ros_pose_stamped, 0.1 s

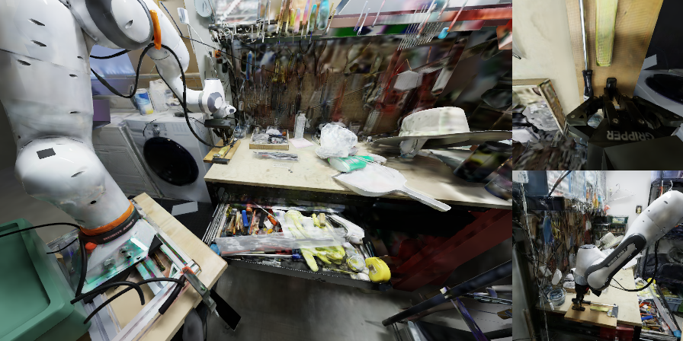R 618 154 38, 13 6 -99, -43 90 0, 21. Camera 30 -523 442, 64 49 -59, 59 -81 -2
pose: {position: {x: 0.6178, y: 0.1535, z: 0.0376}, orientation: {x: -0.220, y: 0.973, z: 0.017, w: 0.073}}
gripper: {position: 0.0211}

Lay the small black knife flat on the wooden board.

pose: {position: {x: 0.6162, y: 0.1549, z: 0.0396}, orientation: {x: -0.221, y: 0.972, z: 0.017, w: 0.074}}
gripper: {position: 0.0003}
